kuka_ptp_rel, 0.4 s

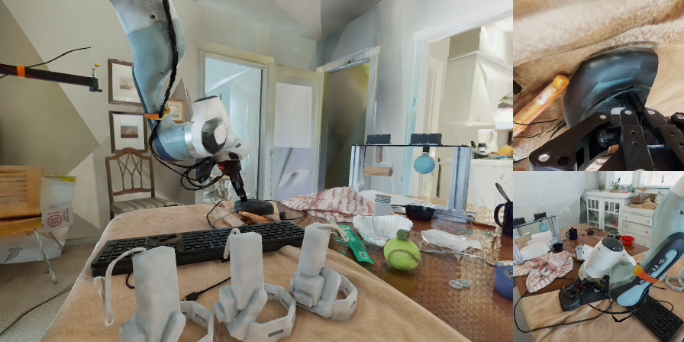R joints 28 39 -9 -111 -7 180 61, 694 259 67, 50 12 -86, 43 83 36, 0. Camera 178 -395 233, 66 75 -9, 75 -66 3

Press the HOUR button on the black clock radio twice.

PTP_REL {A1 1.90, A2 -3.78, A3 -1.19, A4 -0.62, A5 -0.08, A6 -3.35, A7 0.57}
